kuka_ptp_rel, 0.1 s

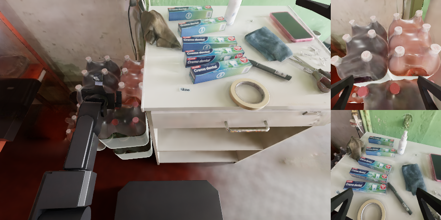R joints -99 76 88 -137 -94 -41 40, 513 -254 229, 80 30 -52, 35 -94 0, 99. L joints 6 -9 0 86 0 0 -34, 609 272 -172, 84 9 -53, 1 -99 -15, 99. Torso joints 80. Base. Camera 218 25 341, 51 -1 -86, -1 -100 1

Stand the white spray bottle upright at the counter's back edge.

R: GRIP(99.0)
L: GRIP(99.0)
SET_base({forward 4.9, left 1.5, turn_left 0.00})
